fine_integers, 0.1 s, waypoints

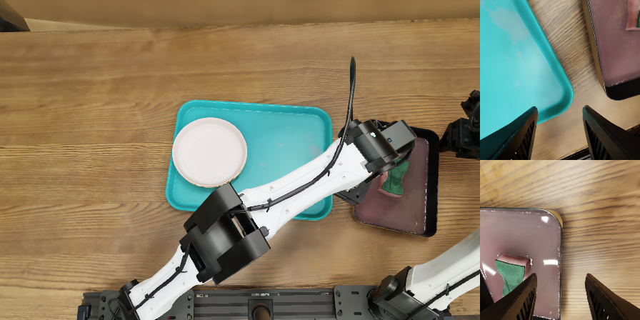R 323 -442 78, 3 18 -98, -23 -96 -18, 45. L 237 -159 102, 2 -6 -100, -53 -85 4, 44. Camera 67 37 788, 33 1 -95, -2 -100 -2
32314,-44248,7757,-29429,3394,-125,4532,23678,-15945,10174,29741,-8471,600,4388

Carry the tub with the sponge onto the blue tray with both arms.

32398,-44340,7828,-29475,3411,-244,4428,22535,-21858,8796,29674,-4112,-371,4434
